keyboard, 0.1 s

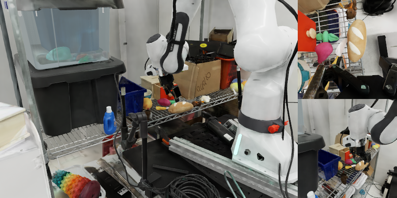R 116 476 1221, 29 91 29, 46 13 -88, 88. Camera 569, 0 37 93, 100 1 0

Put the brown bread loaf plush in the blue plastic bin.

> d2 f8 w2
